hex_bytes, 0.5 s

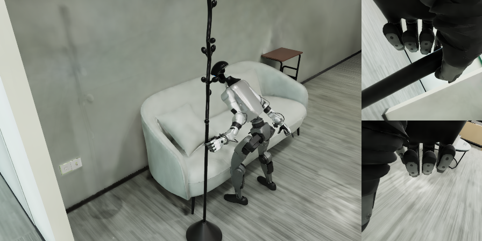R 784 1341 2081, -13 99 11, -86 -17 48, 91, tips -27 -51 133, -35 -166 122, -3 -86 83, 11 -90 81, 23 -97 75. L 115 1072 1600, -97 2 26, -26 0 -97, 10, tips 6 87 131, 7 112 133, 9 90 85, 21 93 81, 32 98 73. Camera 1915, -1 49 87, 100 3 0

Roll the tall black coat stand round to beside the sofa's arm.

8008008008008008000008008008008008008008008008008008008008008008008088637DE7B18017FAFFF800800800800800800800800800800800800800800800
